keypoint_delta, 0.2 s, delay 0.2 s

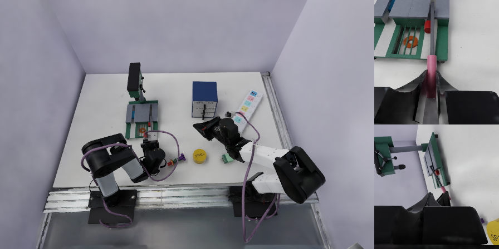R 52 810 474, -55 36 75, 30 93 -23, 0. L -165 923 441, -12 26 96, 99 4 12, 15. Camera 954, 1 86 51, 100 -1 0

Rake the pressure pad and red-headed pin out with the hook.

L492451502488520491517519496
